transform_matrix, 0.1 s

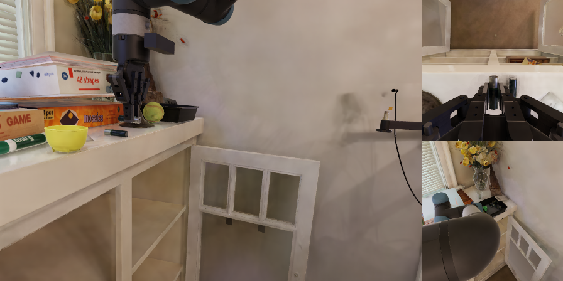R 621 -263 49, -1 0 -100, 26 97 -1, 13. Camera 458 325 103, -2 -98 -18, -100 1 6
matrix: -0.967 0.256 -0.009 0.621 0.256 0.967 -0.004 -0.263 0.008 -0.006 -1.000 0.049; gripper: 0.013

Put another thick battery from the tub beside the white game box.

matrix: -0.967 0.255 -0.008 0.629 0.255 0.967 -0.003 -0.265 0.007 -0.005 -1.000 0.039; gripper: 0.000
